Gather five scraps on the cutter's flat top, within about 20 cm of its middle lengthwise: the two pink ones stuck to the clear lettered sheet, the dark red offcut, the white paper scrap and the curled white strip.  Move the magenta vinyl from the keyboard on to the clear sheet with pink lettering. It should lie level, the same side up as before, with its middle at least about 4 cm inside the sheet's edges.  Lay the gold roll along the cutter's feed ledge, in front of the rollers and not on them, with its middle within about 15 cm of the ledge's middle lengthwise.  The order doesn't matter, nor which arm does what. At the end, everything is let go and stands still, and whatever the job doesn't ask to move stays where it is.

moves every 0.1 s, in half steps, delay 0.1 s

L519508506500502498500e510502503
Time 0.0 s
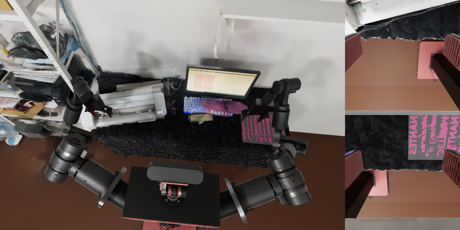C562 R622785393499600502600501492087e645754345 L401783397504600504600496493087e370757359

L576534519495506494500e537508509
L642564536491510493500e570514518
L694588541494516495500e598514524
L724602539498520498500e618512522
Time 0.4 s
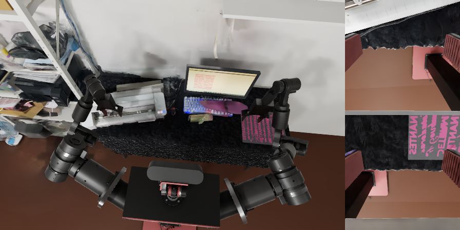C562 R622785393499600502600501492087e645754345 L420792404507600501599493488087e379758361

L733606530504524502500e630506517
L724598519510526505500e629498511
L696582511514526505500e617494504
L651560505514522505500e592492498
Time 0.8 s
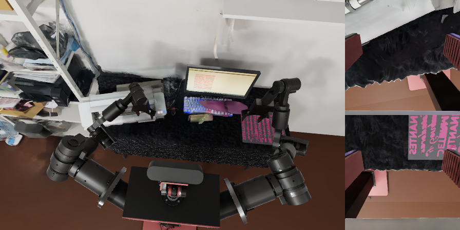C562 R622785393499600502600501492087e645754345 L466812411506600506596496472087e403759364

L592536498510514503500e558494497
L538516495504506502500e524498498
L509506493
L503504494
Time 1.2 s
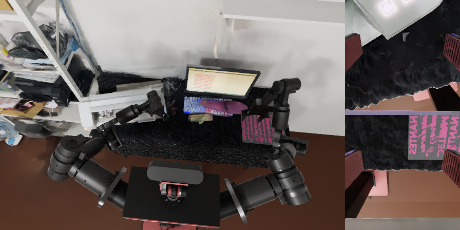C562 R622785393499600502600501492087e645754345 L482818412504599512593500463087e414758364

L503504494
L505504494
L505504494
L502504496
hold
L502508498498500500460
L502514498498500500460
L500514500500500500460
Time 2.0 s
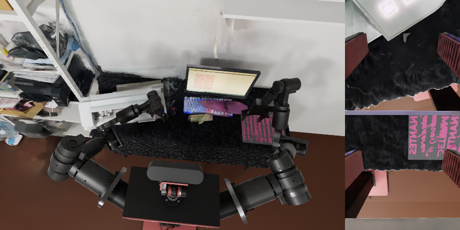C562 R622785393499600502600501492087e645754345 L482819412504599512593501464067e414758364

L500512500500500500476
L502512498500500498494
L504512498
L504512500e491494507
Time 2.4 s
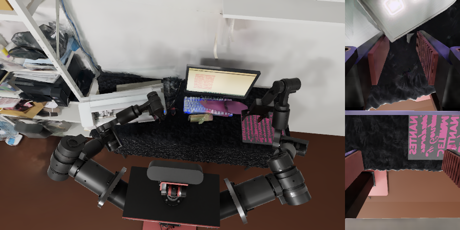C562 R622785393499600502600501492087e645754345 L480822413503599512594501465032e413759363

L504506500e491492511
L504506500
L506508499
L506508499
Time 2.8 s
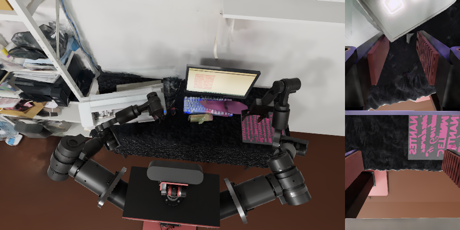C562 R622785393499600502600501492087e645754345 L480822413503599512594501465033e412758364

L500500500500500500500
hold
L500494496
L495486492
L495480494
L500488498
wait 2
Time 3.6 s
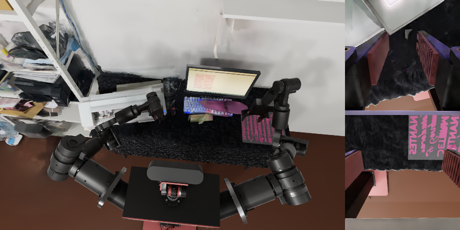C562 R622785393499600502600501492087e645754345 L480821411504599512593501464033e412758364

hold
L501500494500498500500
L503502488500494500500
L503504486
L501504486502496500500
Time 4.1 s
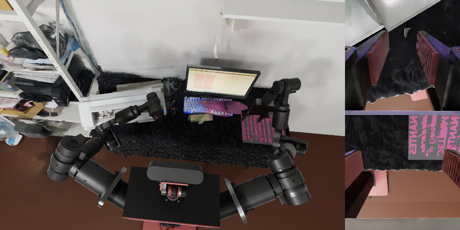C562 R622785393499600502600501492087e645754345 L481820410504599512594500467033e412759364

L499502492
L502506498502488500500
L504508502504478500500
L506508499504482500500e502500500
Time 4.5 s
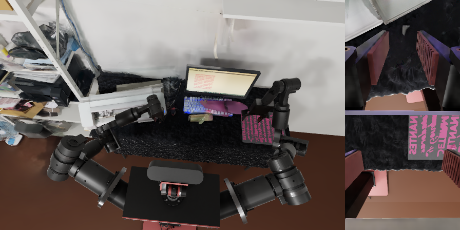C562 R622785393499600502600501492087e645754345 L481821409503599514597500475033e412760362

L504508500502484500500e498498504
L502506502502486500500
L502506502504488500500
L502506502504488500500
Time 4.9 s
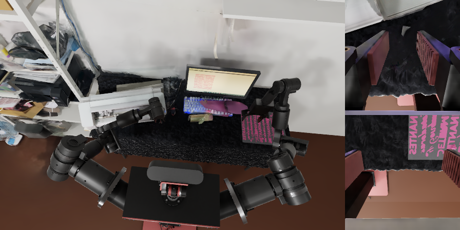C562 R622785393499600502600501492087e645754345 L482822409501599516599501487033e413760362

L502506500502488500500
L502504500500494500500e499494508
L502504500500494500500e497492510
L500504504502492500500
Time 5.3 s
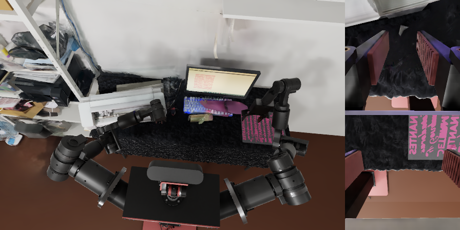C562 R622785393499600502600501492087e645754345 L483824408501599517600500495033e414760361

L502504504502492500500
L502504502502490500500
L502504500502490500500
L502504500502490500500
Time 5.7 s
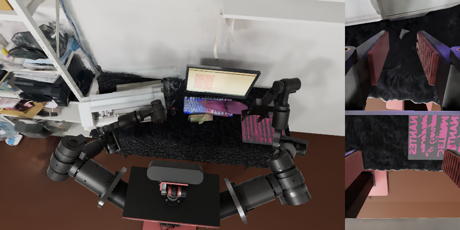C562 R622785393499600502600501492087e645754345 L483824410500598519600500502033e414760361

L502504502502494500500e497492510
L502504502502494500500e497490512
L498504504502492502500
L500504502502490502500
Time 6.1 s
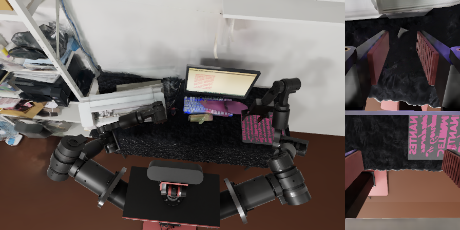C562 R622785393499600502600501492087e645754345 L483825409498598520600500508033e414760362

L500502502500494500500
hold
hold
hold
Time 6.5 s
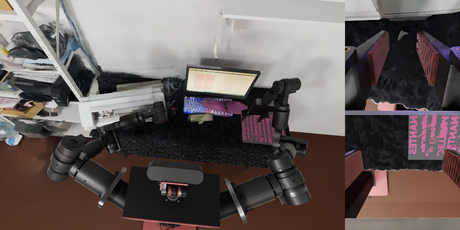C562 R622785393499600502600501492087e645754345 L483825410497598521599500512033e415759362

hold
L500502500
L500504500
L500506500
L500506500
L500504500
L500506500e493494509
L500506500502498500500e491492511
